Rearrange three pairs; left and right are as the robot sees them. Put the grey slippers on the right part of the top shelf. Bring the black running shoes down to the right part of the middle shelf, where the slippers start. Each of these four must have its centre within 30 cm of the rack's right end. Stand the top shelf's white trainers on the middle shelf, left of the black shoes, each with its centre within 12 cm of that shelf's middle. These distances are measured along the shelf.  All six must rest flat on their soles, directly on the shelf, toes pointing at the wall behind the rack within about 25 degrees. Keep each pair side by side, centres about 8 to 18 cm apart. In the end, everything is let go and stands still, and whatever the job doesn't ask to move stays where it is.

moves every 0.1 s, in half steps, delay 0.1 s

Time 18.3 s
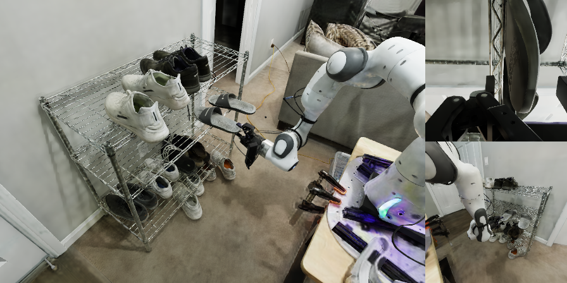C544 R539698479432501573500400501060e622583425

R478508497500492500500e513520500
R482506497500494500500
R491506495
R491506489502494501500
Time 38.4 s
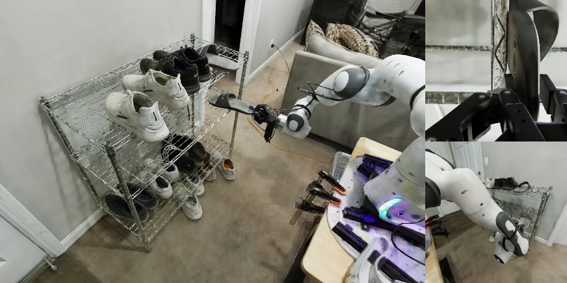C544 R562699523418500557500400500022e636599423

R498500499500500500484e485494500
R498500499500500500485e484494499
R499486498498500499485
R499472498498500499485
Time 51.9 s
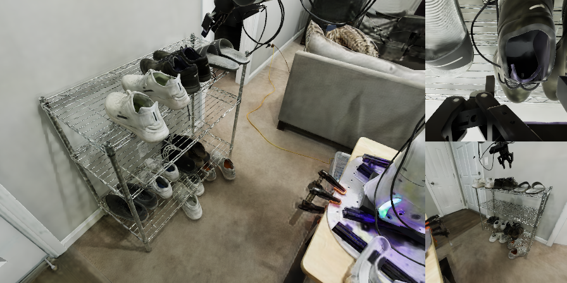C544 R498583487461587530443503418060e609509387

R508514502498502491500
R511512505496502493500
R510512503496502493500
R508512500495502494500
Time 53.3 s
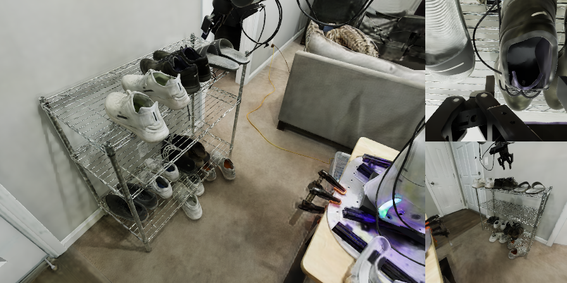C544 R499585487465589529443505418059e607511388

R482560526518504516482
R481576528520504516493
R481580530522504517500
R480574532521504519500
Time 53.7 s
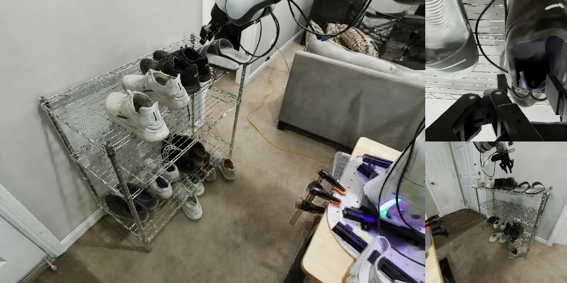C544 R495593492459584537441507420040e605514390

R476574532518502516500
R474566532514502510500
R474556532510502507500
R477530527508500507500
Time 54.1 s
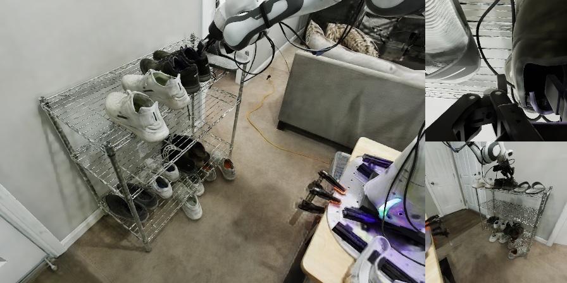C544 R492605496455578543439508421040e600520394

R475520526507500506500
R477516527507500506500
R477516527507500504500
R479516523505500504500
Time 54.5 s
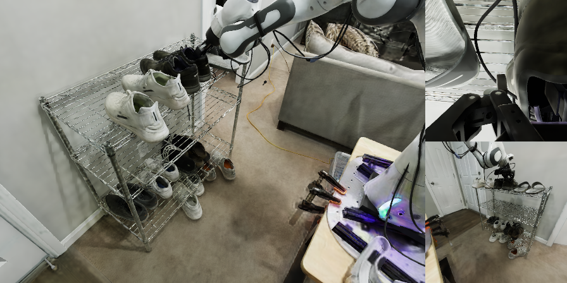C544 R489610499454577544439509421040e597525396

R481516521505500504500
R484512520
R485512521
R486510519
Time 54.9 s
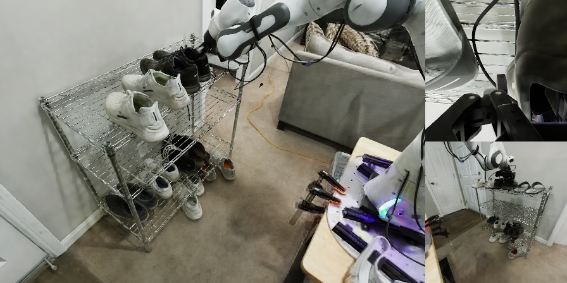C544 R487613500454577544439509421040e596529397

R488510519
R492506514
R494502513
R497500510
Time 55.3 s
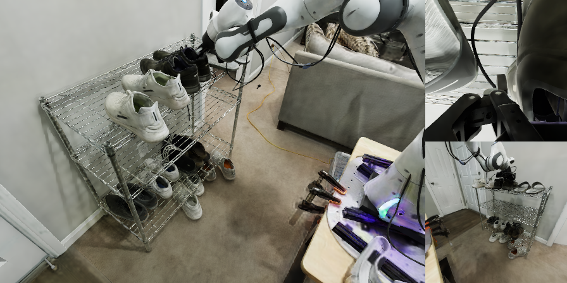C544 R486615502454576545439509421040e594532398

R498498508
R500498508
R500498506
R500498506
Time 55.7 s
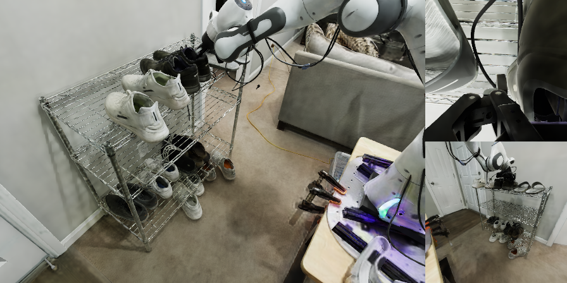C544 R485615502453576545439509421040e594532398

R499498504
hold
hold
hold
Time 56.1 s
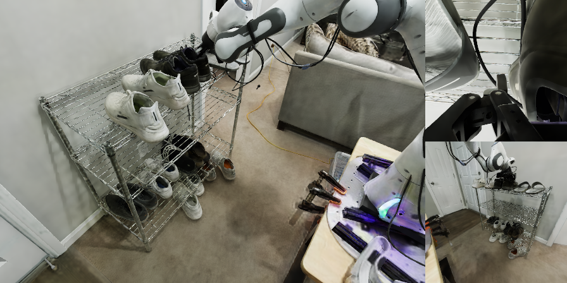C544 R485614503453576546439510421040e594533399

hold
hold
hold
R502500501500500500460
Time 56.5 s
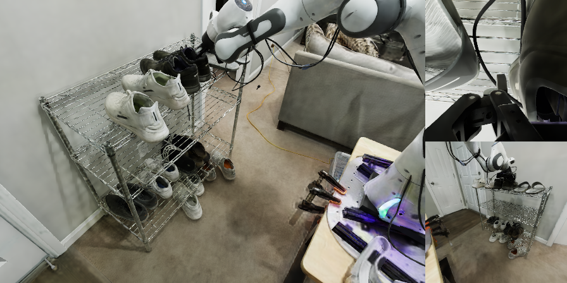C544 R485614503453575546439510422040e594533399

R500500500500500500460
R499502502500500500463
R499502502500500500473
R499502502500500500483
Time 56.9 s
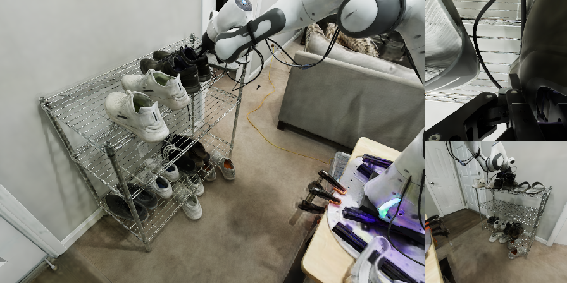C544 R485614503453575546439510422014e594533399

R499504502500500500490
R500488500500500500490
R502472501500500500490
R502448499
R505424497
R506428493
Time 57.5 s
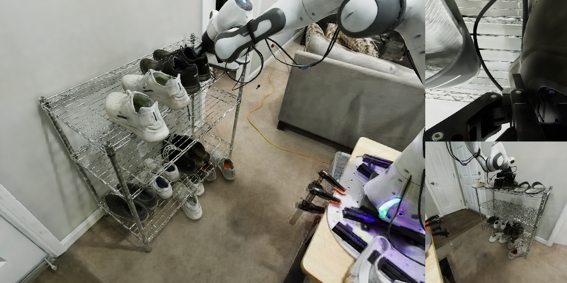C544 R485613503453575546439510422011e594532399

R509442492
R509460490
R509476490
R509482490
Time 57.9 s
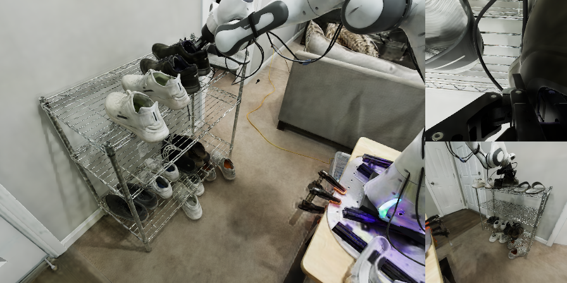C544 R485607504452574547439510422011e595530398

R509482490
R509482490
R509484490
R509490492
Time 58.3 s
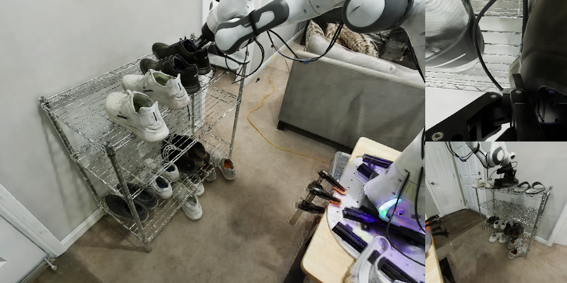C544 R485606503453575547439510422011e595529397

R507498492
R504504495
R502506499
hold
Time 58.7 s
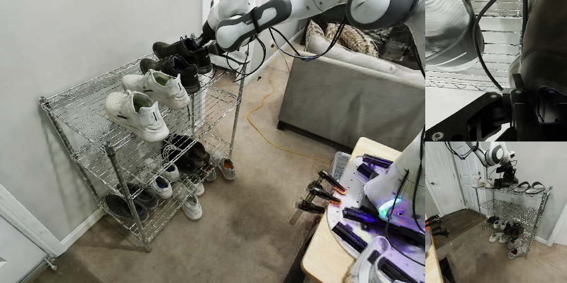C544 R486605502453576546438510422011e596528396

hold
R497498503
R497496503
R497496503
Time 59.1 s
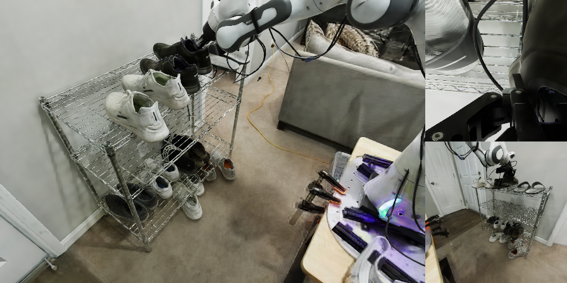C544 R486605502453576546438509422011e596527396

R497496503
R497498503
R497498503
R497498503
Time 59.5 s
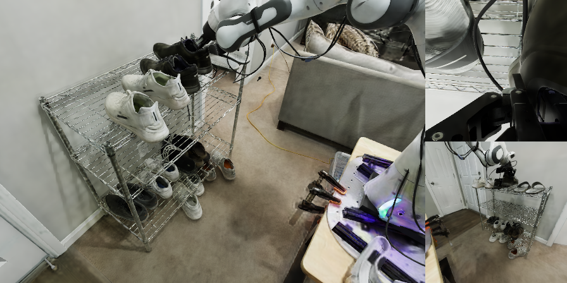C544 R486605502453576546439510422011e596527396

R495498503
R496498501
R496500501
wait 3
R524494489499500498490
R553488478495500494490
R560488474495500494490
R579484461494500492490
R592482450493500489490
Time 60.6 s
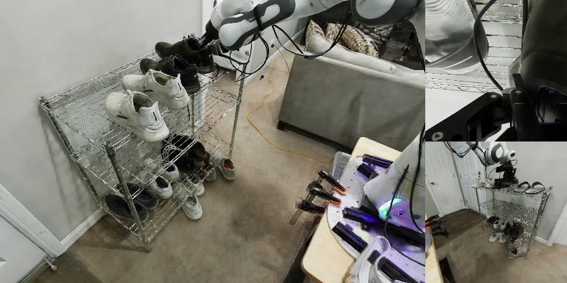C544 R490604502454576546439510422011e598524396

R596484443493500489490
R604482439491500489490
R609482435491500489490
R607484436491500489490
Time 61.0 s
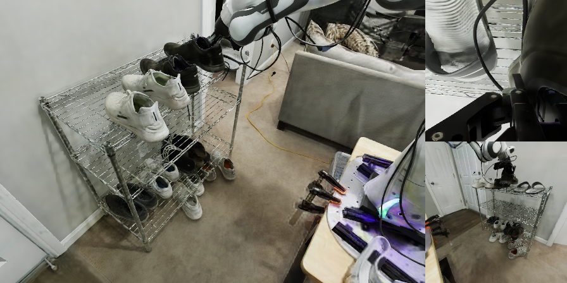C544 R501601498457579544439510421011e605516392

R609484435489500486490
R612486433489500486490
R609486435489500486490
R610486433489500486490
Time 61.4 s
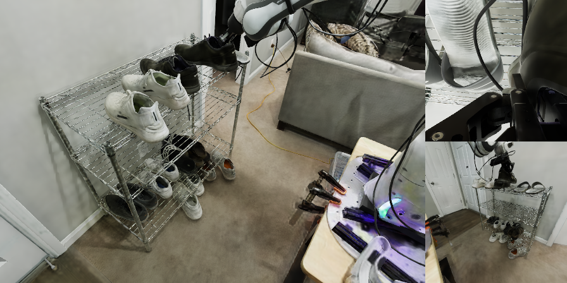C544 R513598492460582542440510421011e612507386

R612484433489502486490
R608484434489502488490
R609484435489502488490
R609482435491500489490
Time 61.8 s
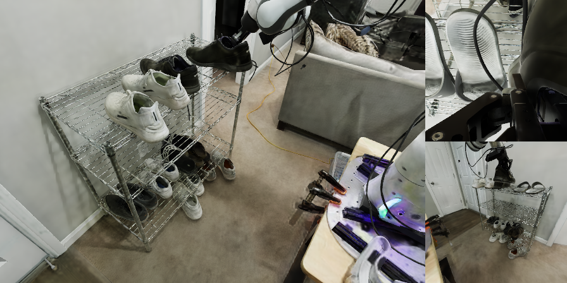C544 R526595486464585539440511421011e619500379

R606484438491500487490
R608484439491502487490
R610486439489502486490
R608488441489502488490
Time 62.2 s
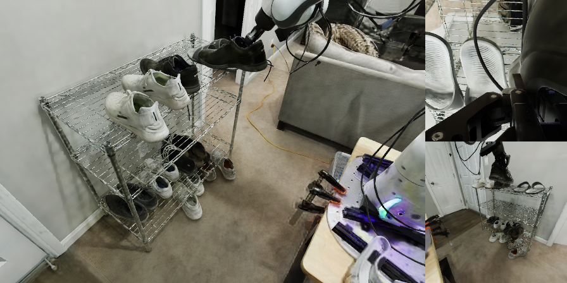C544 R539592480468588536440511420011e626495371

R610494446489502488490
R612500448491502489490
R611506452491502487490
R608520459489502486490
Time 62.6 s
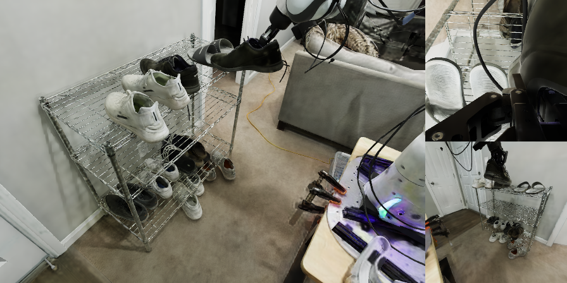C544 R552591475472590533441511420011e632492364

R608532466489504486490
R602538474489504486490
R588556487491504487490
R576568498491504489490
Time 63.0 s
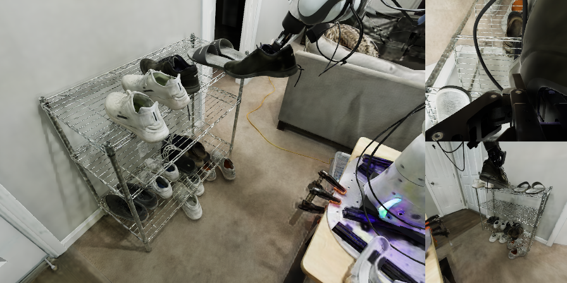C544 R565596472478593530441511420011e635491361

R563574506493502489490
R548584521495502490490
R534590533497502491490
R526592539498504491490
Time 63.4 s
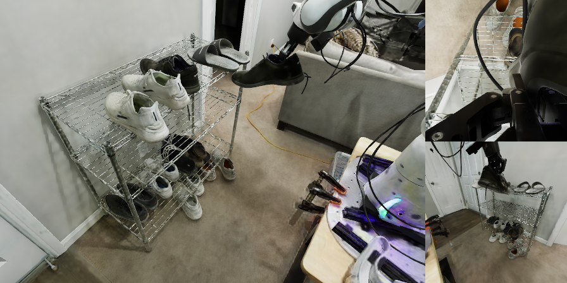C544 R573605473482595526440510420011e634491364

R517594547498502491490
R510592555498504493490
R506586558500504494490
R500586563501504496490
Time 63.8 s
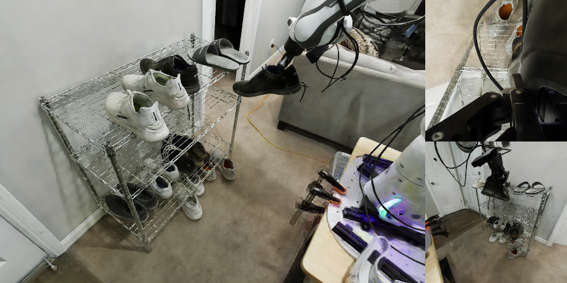C544 R575619477484595525440511420011e630495374

R497588566501504496490
R496586563
R492586569502504499490
R489586570
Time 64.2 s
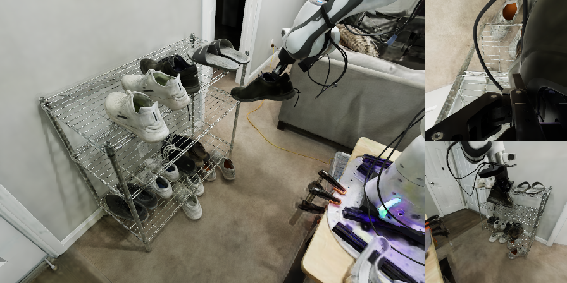C544 R574630484484595526440511421011e626501385

R489582570504504501490
R486582573506504502490
R484582575507504504490
R480580573507502506490
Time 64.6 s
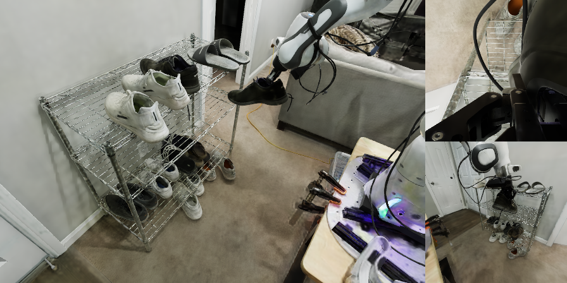C544 R571641492483595528438512422011e622509395

R476580574508502509490
R471578577509502511490
R467574574509502513490
R462572576511502514490
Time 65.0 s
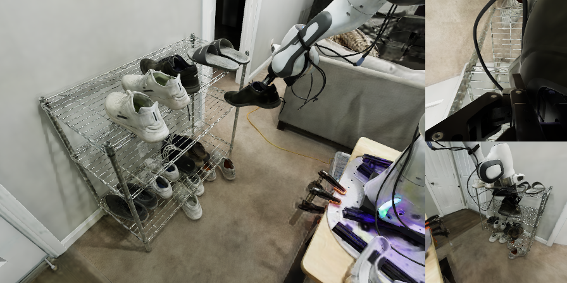C544 R568652501480592532437513423011e619519405

R460570578510500516490
R458568577512500516490
R455566580511502518490
R452566582513502521490
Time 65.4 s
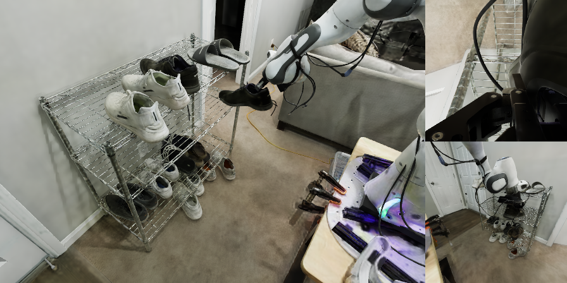C544 R563660510473589537436513424011e620531414

R452562582515502521490
R449564581515502521490
R446566582515500521490
R445564579513500519490
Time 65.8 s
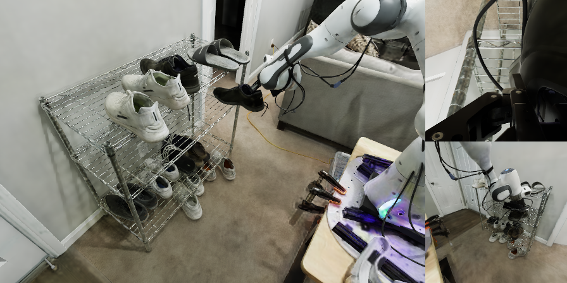C544 R557668520465583543434511425011e621545421

R441564578512500516490
R443560573512500514490
R443556564511500512490
R456546547508498509490
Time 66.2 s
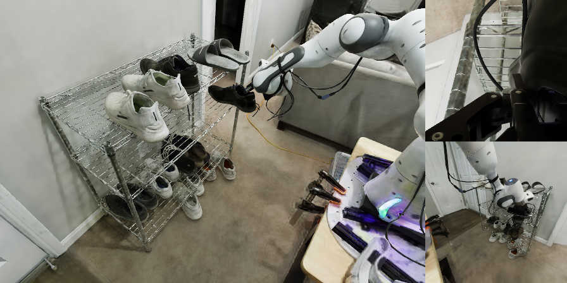C544 R550675530459578547433509426011e621560425

R459542538505498504490
R462538530
R459534525
R461530520
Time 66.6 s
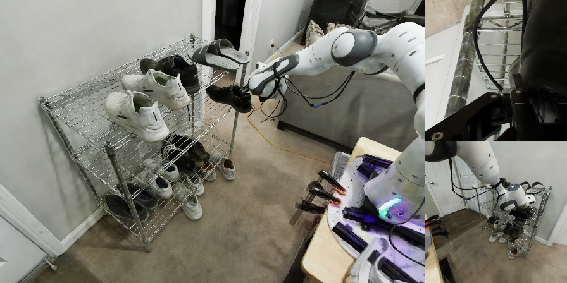C544 R546679535457576549432509427011e620571425

R467526513
R474528511
R477528508
R479530508
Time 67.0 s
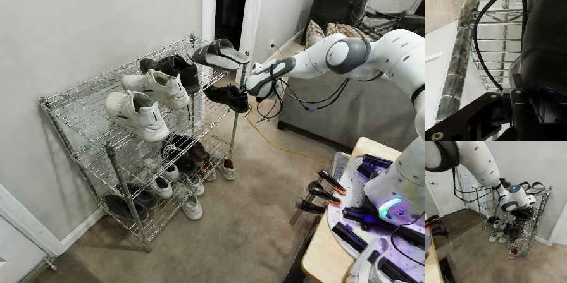C544 R543681537456575549432508427011e618577424

R477530508
R477530506
R480524502
R483520501
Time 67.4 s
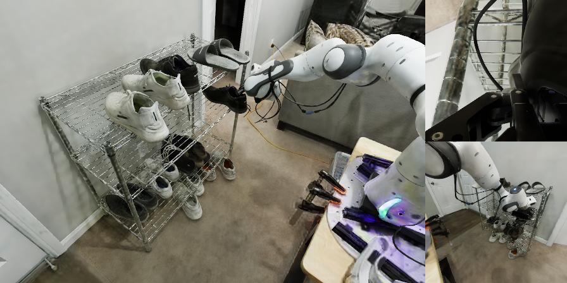C544 R542683539456575549432509427011e616581423

R486518498
R489516497
R489516497
R489516495
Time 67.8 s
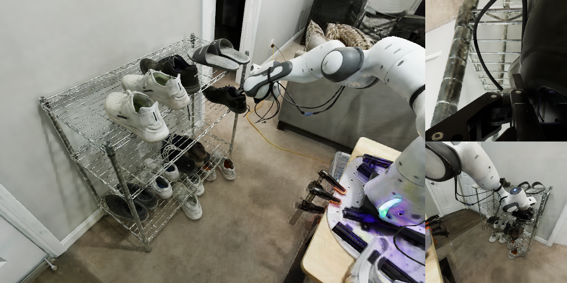C544 R541683539456575550432509427011e616583422

R489514495
R491510495
R496506499
hold
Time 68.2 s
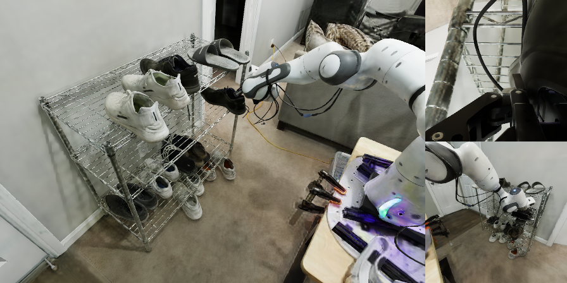C544 R540685538457576549434510426011e614584422

R503498503
R504498501
hold
hold
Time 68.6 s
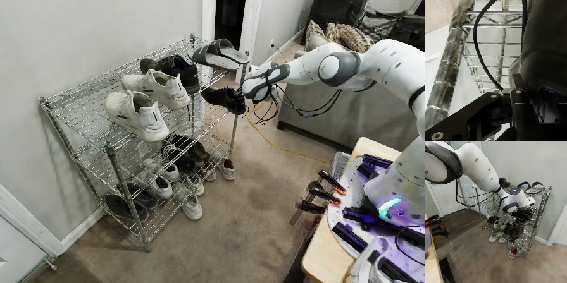C544 R540685539457576549433510426011e614585421

hold
R501500496499500502522
R499500496500500500522
R499500496500500500521
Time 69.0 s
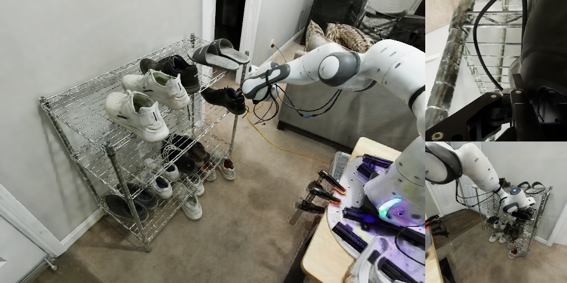C544 R540685539457576549433510426015e614585421

R498500493500500500512
R514484475
R529466459
R543450440
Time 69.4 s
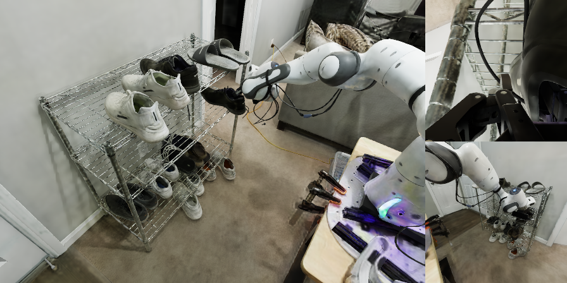C544 R540684539457575551432511427032e615583422

R555440427494498498500
R563434417492496498500
R566430407493494496500
R550426390492492493500
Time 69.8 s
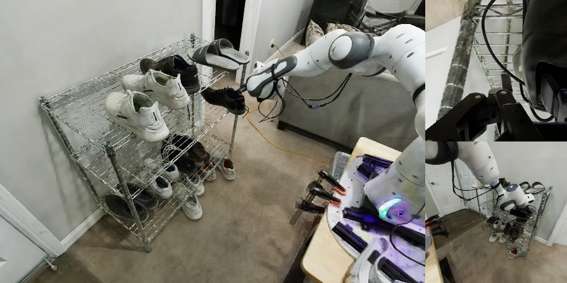C544 R545676535456573552431510429032e619569424

R532422378489490488500
R507414366488490486500
R492408362486492485500
R486402360484496485500
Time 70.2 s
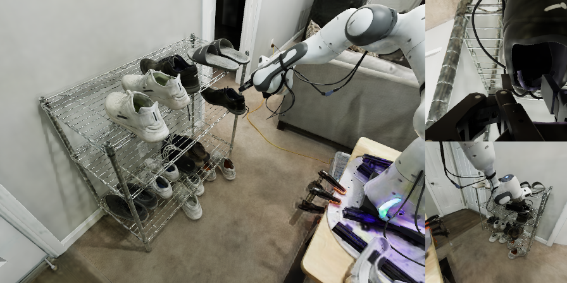C544 R546665524456575549433509426032e622551423

R487402362484498483500
R491398364482498482500
R494394367482500482500
R497388370484500483500
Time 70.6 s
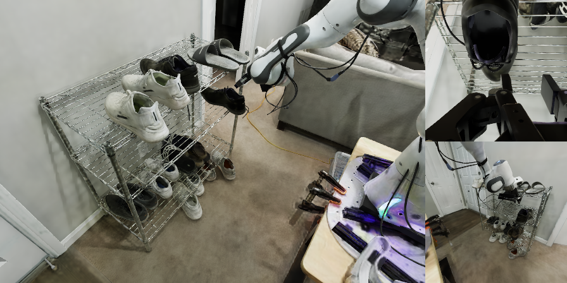C544 R538650508458580543436508424032e616532413

R501386373484500485500
R503384373485500487500
R504384376485500487500
R506388383486500490500
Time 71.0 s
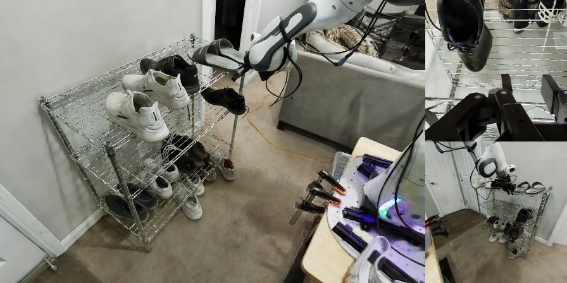C544 R532632493462584538438507422032e612515397

R507390387486500490500e535412389
R501394392488500492500
R498396397488500492500
R485402404490498493500
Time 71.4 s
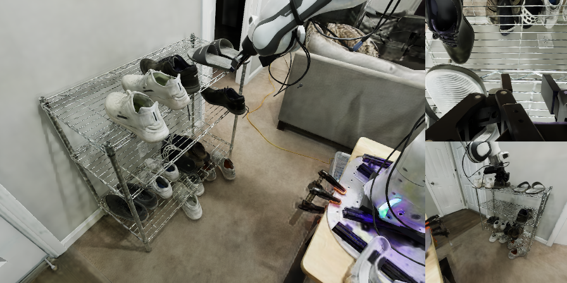C544 R527614480464587534438505422032e614504382

R472404406492498493500
R453416415492498493500
R439424425493498496500
R429440443493498496500
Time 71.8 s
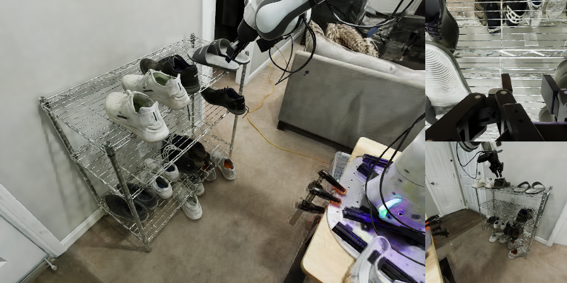C544 R520598468465589530439503421032e618498373

R426454461495498496500
R431468473
R426478482497498497500
R420488488
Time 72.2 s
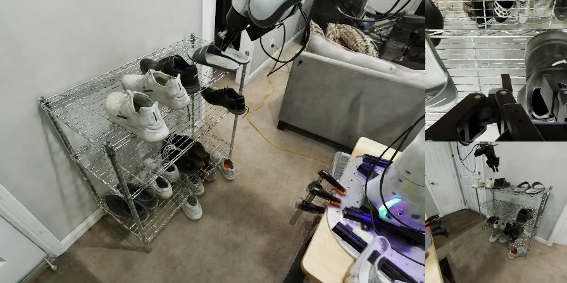C544 R509588461465589529439502421032e617497370

R419494492496496499500
R436502497
R444506500
R450508500
